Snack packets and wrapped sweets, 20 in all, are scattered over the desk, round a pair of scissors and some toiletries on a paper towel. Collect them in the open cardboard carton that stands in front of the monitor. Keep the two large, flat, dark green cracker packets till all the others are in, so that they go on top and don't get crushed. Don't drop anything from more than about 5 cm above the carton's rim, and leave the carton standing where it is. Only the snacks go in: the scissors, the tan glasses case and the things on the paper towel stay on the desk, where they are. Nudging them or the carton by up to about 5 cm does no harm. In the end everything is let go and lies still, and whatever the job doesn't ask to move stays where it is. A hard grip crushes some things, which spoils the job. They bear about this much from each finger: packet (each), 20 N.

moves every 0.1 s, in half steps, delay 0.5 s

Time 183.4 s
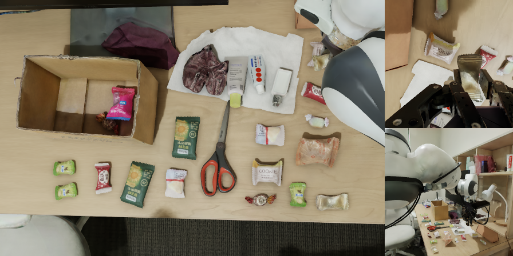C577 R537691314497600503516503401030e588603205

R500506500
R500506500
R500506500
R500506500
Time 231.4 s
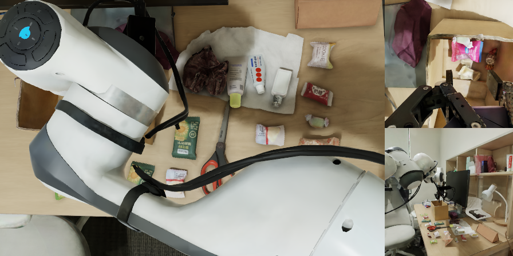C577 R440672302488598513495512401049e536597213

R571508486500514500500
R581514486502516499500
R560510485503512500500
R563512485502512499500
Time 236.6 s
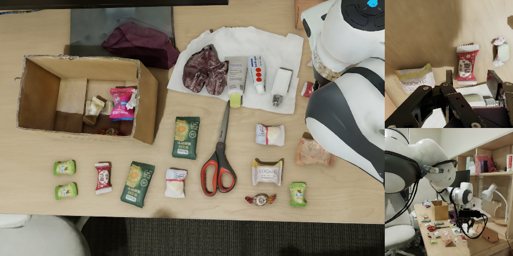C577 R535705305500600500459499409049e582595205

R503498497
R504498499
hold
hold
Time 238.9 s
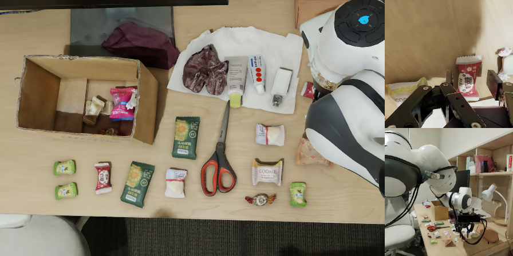C577 R536713304502600500459501409049e582598206

R484516515
R484516515
R484516515
R486514514
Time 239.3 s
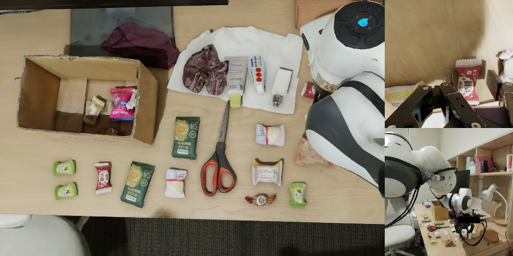C577 R537715303502600499459500409049e582599206

R490512513
R496506511
R499502508
R501498504
R501496502
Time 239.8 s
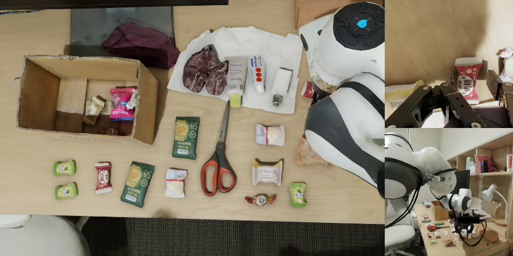C577 R535716304501600500460500409049e582600207

hold
hold
R502498496
R502498496
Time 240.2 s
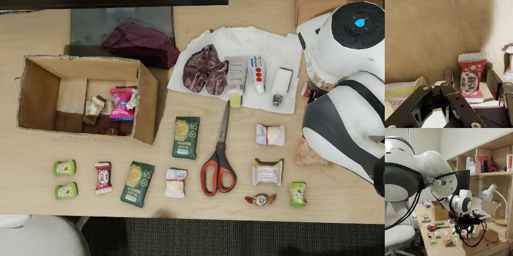C577 R535717305500600500459500409049e582601208

R502498496
R502498496
R502498496
R502498496
R502498496
R502498496
R502498496
R502498496
R502498496
R502498496500500500480
R502500496500500500480
R502500496500500500483
R502500496500500500493
hold
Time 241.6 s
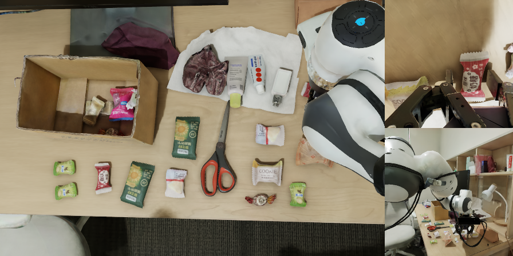C577 R535717306500600500459500409049e582602208

hold
R502486499
R502474499
R496450501
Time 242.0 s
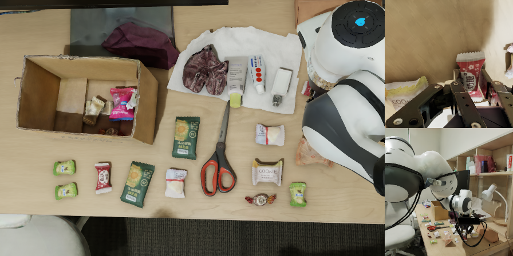C577 R534717306500600500459500409028e582601208

R489430499
R465412495
R447402491
R426396488500500503500
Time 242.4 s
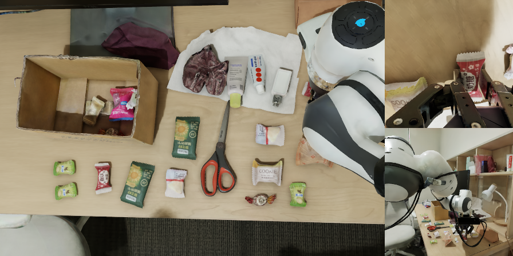C577 R535716305501600500459501409028e582600207

R413394488501502504500
R407394487502504506500
R407394490502506506500
R408394492504506505500
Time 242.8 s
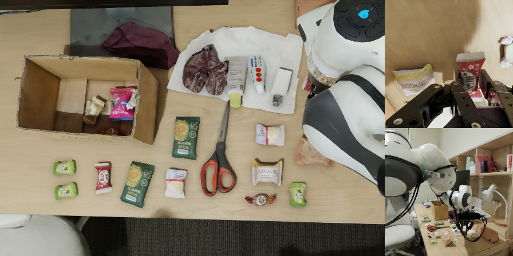C577 R530704307500600502460502408028e581595205

R411396492504508505500
R425410493503508503500
R437424495501508504500
R455442498500508503500
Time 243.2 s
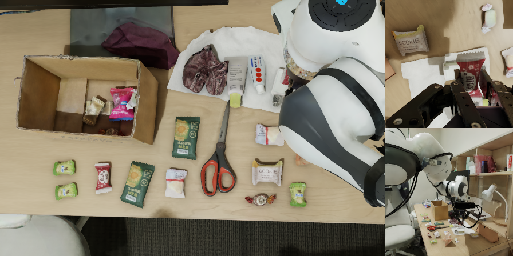C577 R518691306497600505462503408028e578589203

R466456499500508503500
R480470501498508504500
R488480502497510503500
R494486502497510503500
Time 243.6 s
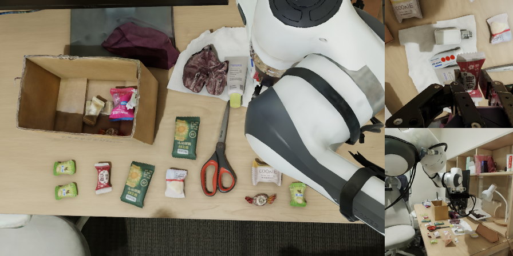C577 R506677305495599508462506408028e574584202

R495486504497508503500
R495486504497508503500
R495486504497508503500
R495486504497508503500
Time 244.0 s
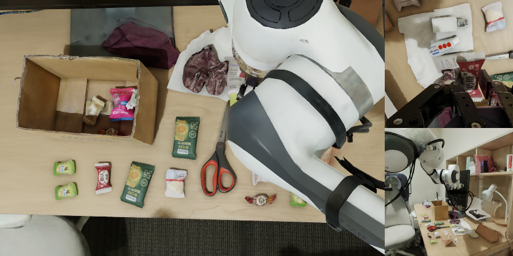C577 R502673304494599510462507408028e572582201

R497488505
R497492505
R498498504
hold
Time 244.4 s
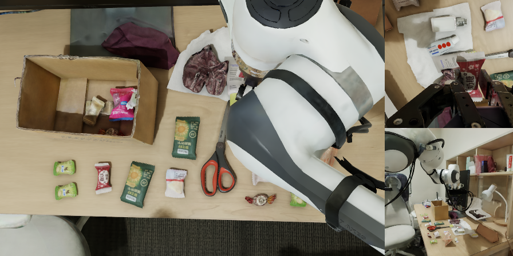C577 R502673304494599509461506408028e572582201

hold
R500504500
R501504502
R501504502
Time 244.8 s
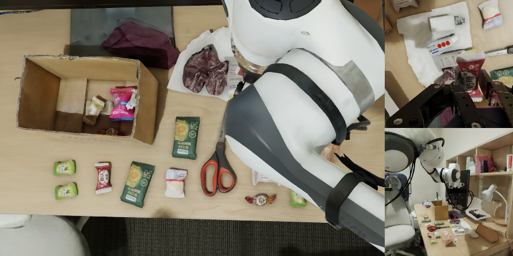C577 R501671305493599509458505409028e572582201

R501504502
R501504502
R500504503
R498504501
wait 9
R487498506e494504505
R450492517504498502500e477512516
R396486530509498505500e451526535
R335484541513498507500e419542550
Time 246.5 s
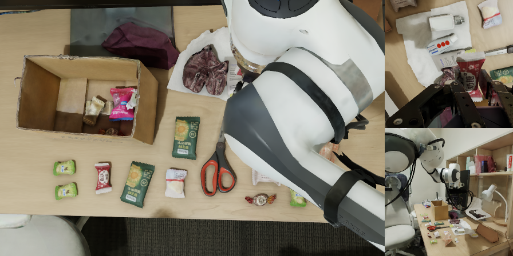C577 R501672305493599508458505409028e570583202

R282484542516500507500e387558560
R244490537517500512500e358572560
R226500523516502513500e339582552
R229512508513504513500e331588539
R249520494513506513500e334588523
R283526485510508510500e350584508
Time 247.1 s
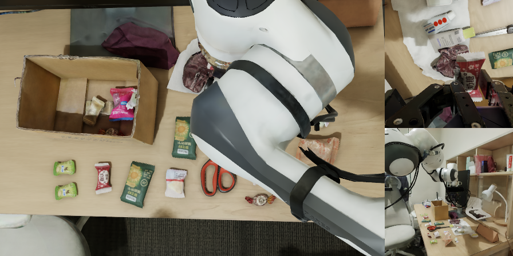C577 R481669308490599513460508409028e561587206

R331528485508508509500e378572498
R391522495505508506500e414554495
R452514510503508503500e455536498
R493506523503508500500
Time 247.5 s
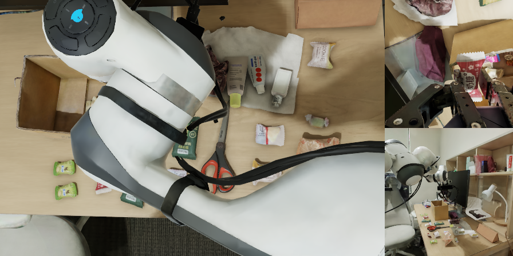C577 R438668306484597520461512409028e539596212

R513502526503506500500
R518502519
R514502512
R512504508
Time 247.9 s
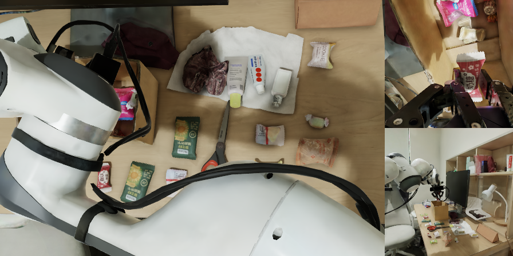C577 R414671300480595522460513409028e523604212

R509504505
R507504502
R504502499
hold
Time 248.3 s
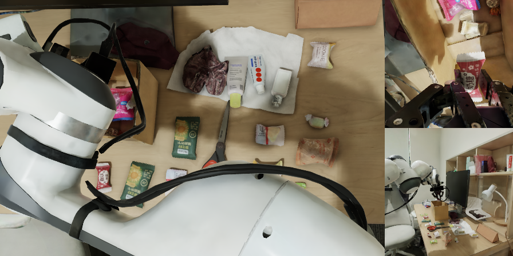C577 R414671303480595524458514410028e521605212

R499498496
R499498496
R499500496
hold
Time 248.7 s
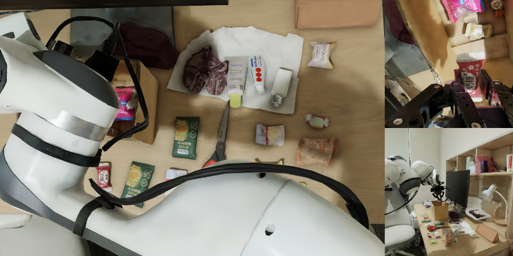C577 R415672304481595525457514411028e521606212

hold
hold
hold
hold
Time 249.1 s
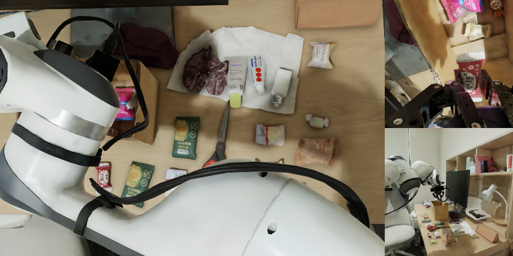C577 R415672304481595524457514411028e521606212

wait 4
R500496500500500500540
R500496500500500500540
R520496496500500500538
R539498491499500498529
R567498484499496496520
R587496481498494494511
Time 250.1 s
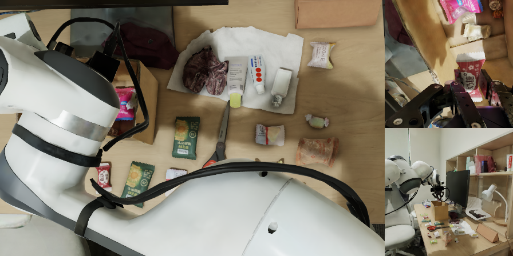C577 R415672303481595524457514411031e522606212

R591494478499492493500
R594492473499490493500
R595494467499488493500
R596494466499486493500
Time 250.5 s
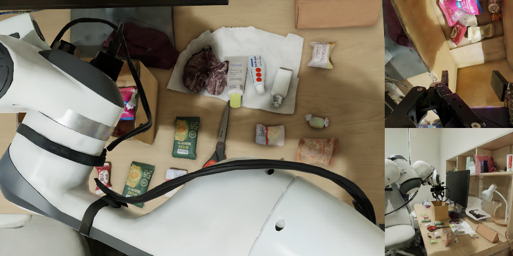C577 R420673302481596522458512410069e527604213

R598494465498484494500
R597494468498484494500
R596494466496484495500
R593500469496484495500
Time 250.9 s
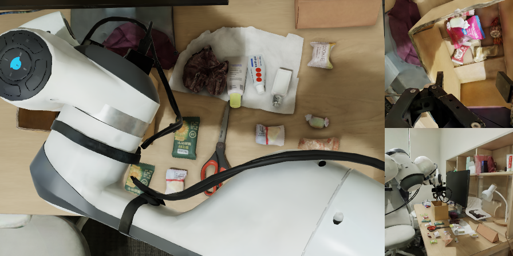C577 R432673300484597520459512410070e538599214

R590504468496484495500
R589508470496484495500
R587512471496484495500
R585516472497484497500
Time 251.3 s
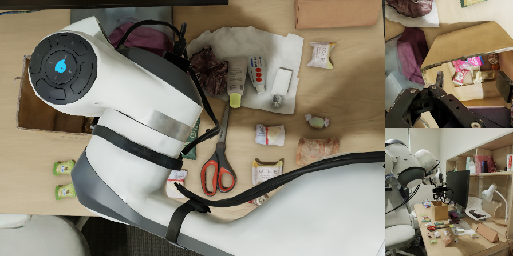C577 R448673296487598517464511408070e550594212

R585516475497484497500
R584518476497484497500
R584516476497484497500
R582514478499484498500
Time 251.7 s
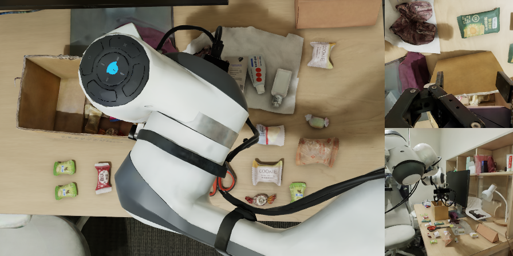C577 R464677292491599513469509405070e562590209

R582514480499484498500
R583514482499484498500
R581514483499484498500
R580514484499484498500
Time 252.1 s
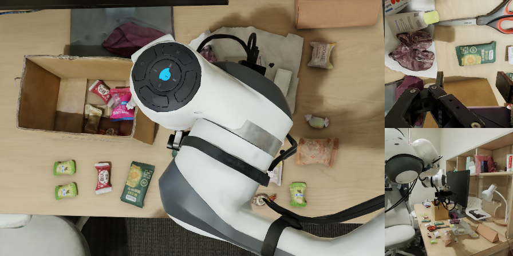C577 R476681288493599509474507404070e570589206

R581514486499484498500
R580512487500484497500
R581512489500484497500
R582512490500484497500
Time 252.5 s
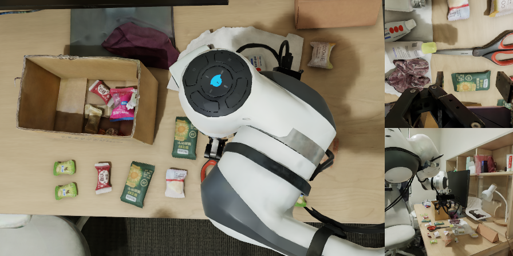C577 R490686284495600506478504402070e578588202

R583514492500484497500
R586514492502484496500
R583516495502486496500
R576514495502486496500
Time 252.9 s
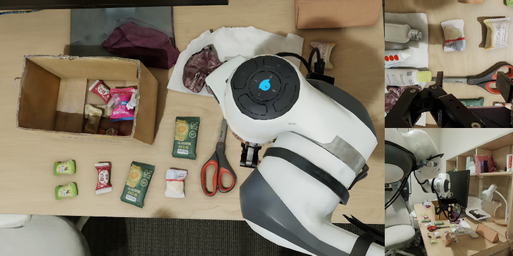C577 R503691280497600501483501401070e586588198

R558510502503488497500
R548506505504490499500
R538504508506492501500
R533502512506492501500
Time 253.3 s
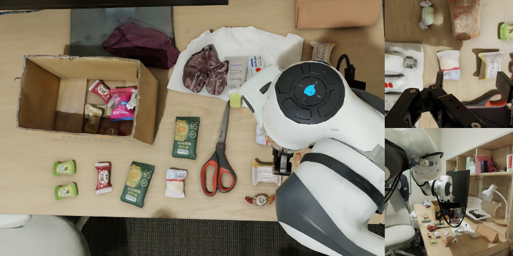C577 R516695276499600498488498401070e592588194

R528500513506492501500
R524500517508492501500
R515496519508494501500
R515496519508494501500
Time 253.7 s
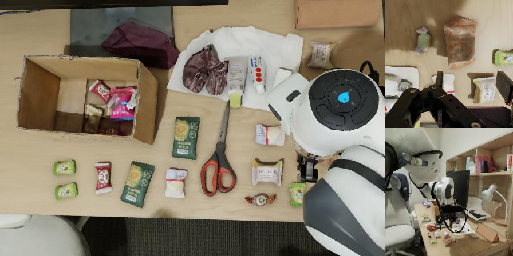C577 R525698273500600497489497401070e596588190

R515496519507494502500
R519496521507494502500
R519496521507494502500
R515496522508494501500
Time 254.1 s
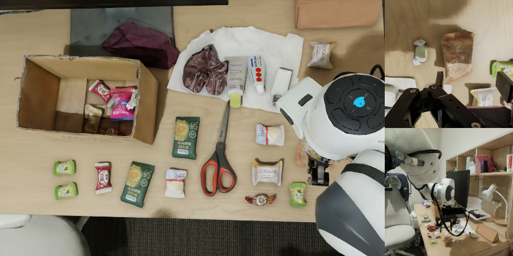C577 R529700272500600497490497401070e598588188

R509494521508492501500
R505492522507492499500
R503490523506494501500
R502490524506494501500
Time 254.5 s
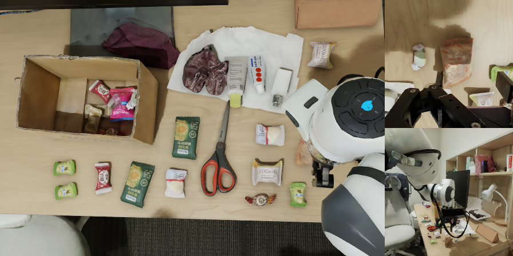C577 R531700271500600496490496401070e599588187

R502490524506494501500
R503490523506494501500
R503492516
R500494510
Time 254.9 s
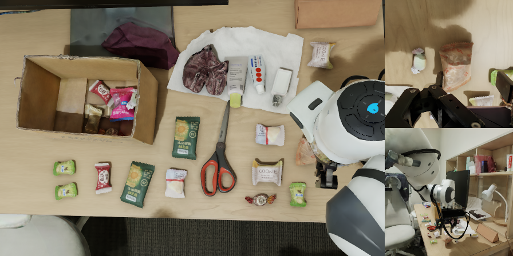C577 R532701271500600497490497401070e599588187

R497498505
R495500504
R496502501
R497502500
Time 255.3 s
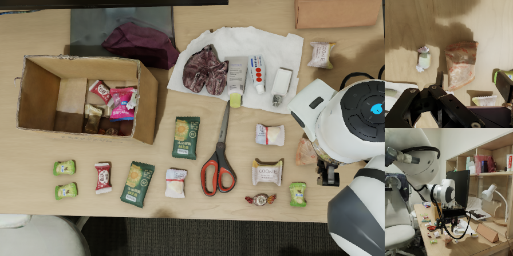C577 R532700273500600500493500400070e599586186

hold
hold
hold
R497518503
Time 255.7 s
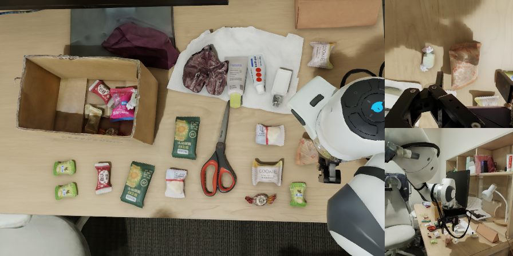C577 R532699274500600500493500400070e598585187

R494536505501498502500
R494554505
R492562506
R492562506
R489546506
R488540507
R488534507
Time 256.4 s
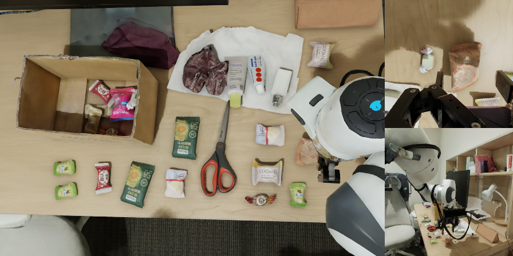C577 R533703274500600499493499400070e597586188

R488534507
R487532506
R485530504
R484528503
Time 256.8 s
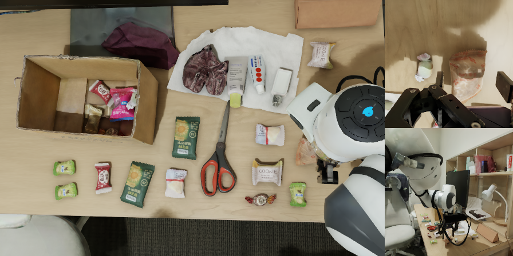C577 R533709274501600499495499400070e596588190

R486526501
R487524500
R487522497501504502500
R487518497
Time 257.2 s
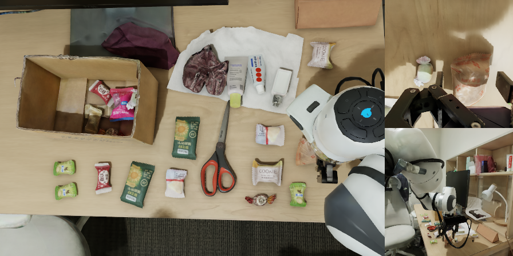C577 R533713274501600499496499400070e597590191

R486516498
R486514501
R486512501
R486512501
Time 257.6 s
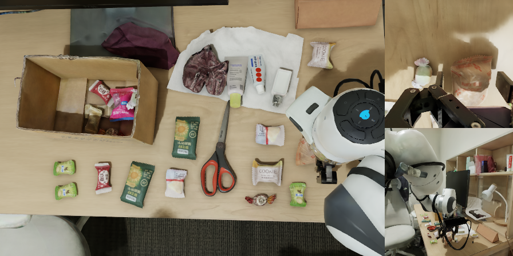C577 R534715274501600499496499400070e597591192

R487512500
R490508500
R496504501
hold
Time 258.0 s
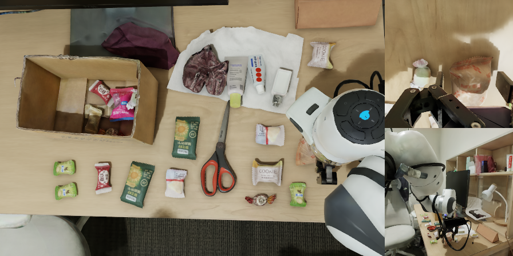C577 R533715274501600499496499400070e597592192

R501496502
R503494500
R502494499
R500494497
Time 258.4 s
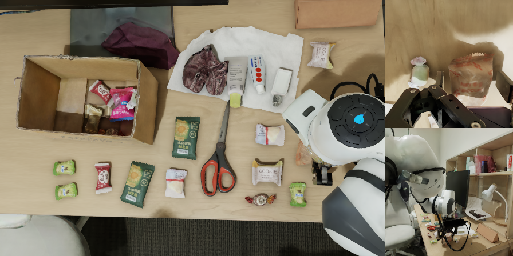C577 R532717274500600500494500400070e597594193

R500496497
R503496497
R503498497
R505498496
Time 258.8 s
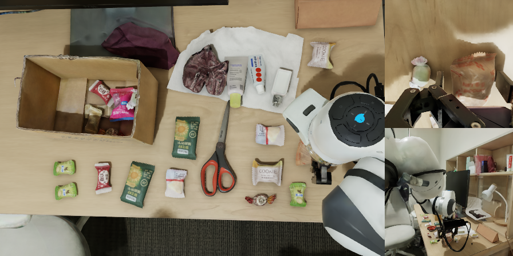C577 R531717274499600500494500400070e598594193

R505498496
R505498496
R505498496
R505498496
R505498496
R502498496
R502498496
R502498496
R502498496
R502500496499498498475
R502500496499498498475
R500500497500500500478
R499500498500500500488
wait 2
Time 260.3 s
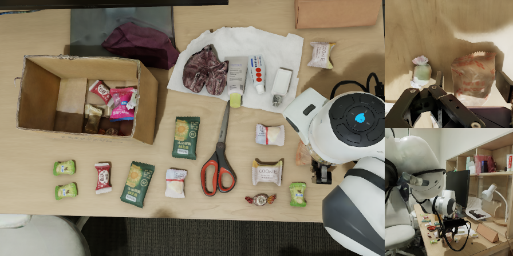C577 R532717274500600500494500400067e598594193

R498488501
R497474503
R483444504
R471422505
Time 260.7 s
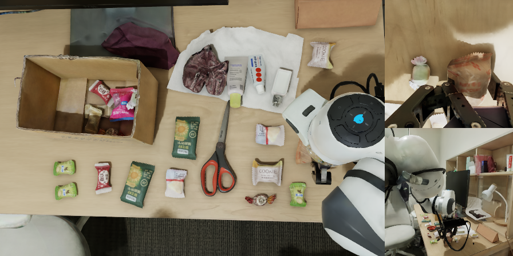C577 R532716274500600500494500400045e598594193

R446402510
R427392515500498500500
R426402516
R434416520
R451440522502502499500
